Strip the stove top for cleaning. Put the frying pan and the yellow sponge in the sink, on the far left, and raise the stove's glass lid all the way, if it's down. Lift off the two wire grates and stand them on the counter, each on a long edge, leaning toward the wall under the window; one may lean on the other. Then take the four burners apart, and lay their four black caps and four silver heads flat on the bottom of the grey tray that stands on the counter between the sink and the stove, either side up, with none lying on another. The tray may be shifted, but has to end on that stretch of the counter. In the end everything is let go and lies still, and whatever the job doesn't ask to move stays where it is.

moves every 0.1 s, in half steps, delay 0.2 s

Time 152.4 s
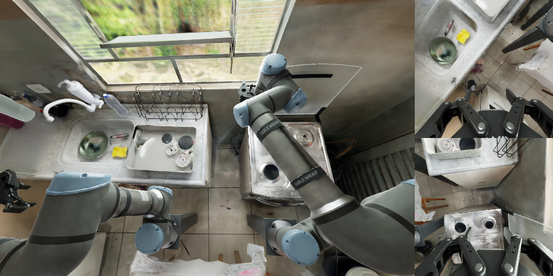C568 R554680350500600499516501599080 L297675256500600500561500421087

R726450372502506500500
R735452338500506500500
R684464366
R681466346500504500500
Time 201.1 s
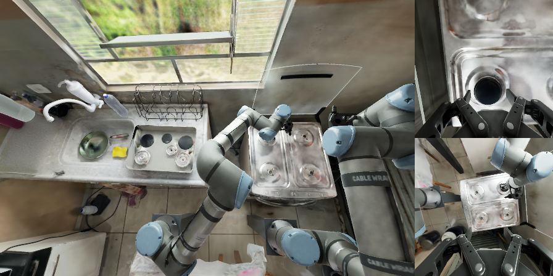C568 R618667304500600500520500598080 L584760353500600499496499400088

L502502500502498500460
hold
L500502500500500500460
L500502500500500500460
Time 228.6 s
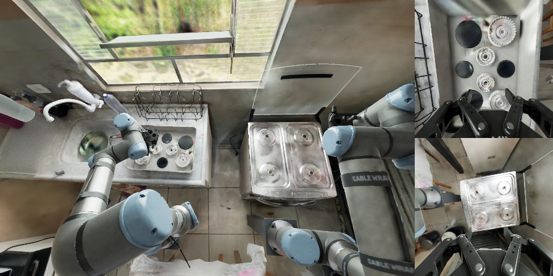C568 R618667304500600500520500598080 L405719326500600499492500400086

L497354468
L497372472
L497408480
L499440486
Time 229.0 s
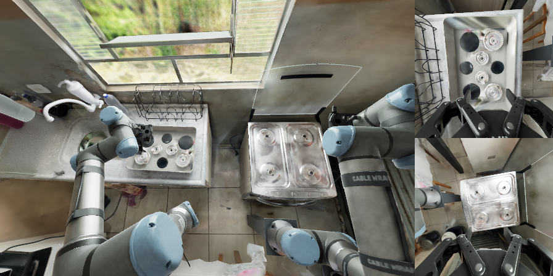C568 R618667304500600500520500598080 L405700322501600499492499400088

L498466492
L498482496
L498490498
L498492500
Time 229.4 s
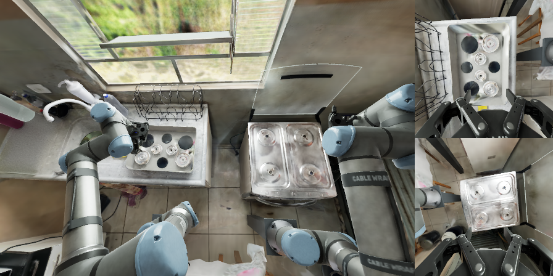C568 R618667304500600500520500598080 L405691320501600499492499400088

L498494500
hold
hold
hold
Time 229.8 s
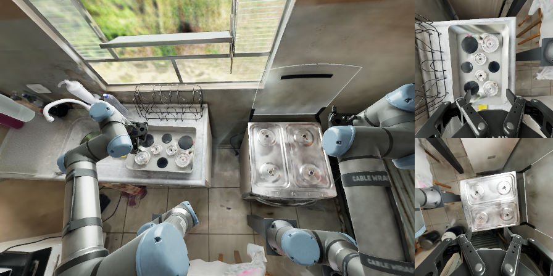C568 R618667304500600500520500598080 L404690320500600500492500400088

hold
hold
hold
hold
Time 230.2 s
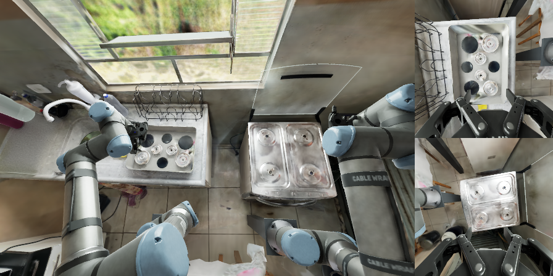C568 R618667304500600500520500598080 L404690320500600500492500400088

hold
hold
hold
hold
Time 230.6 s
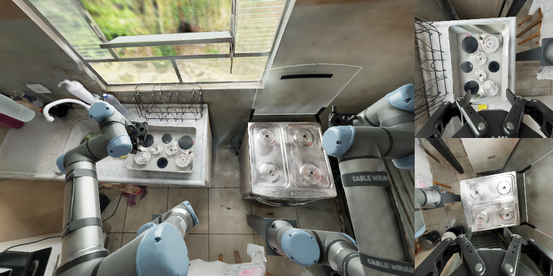C568 R618667304500600500520500598080 L404690320500600500492500400088

hold
hold
hold
hold
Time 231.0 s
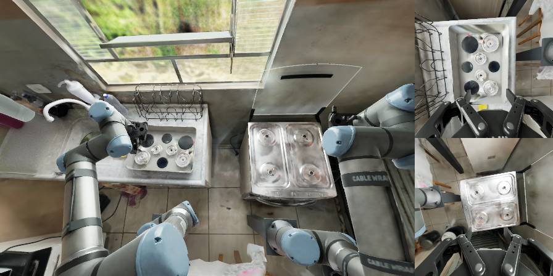C568 R618667304500600500520500598080 L404690320500600500492500400088

done
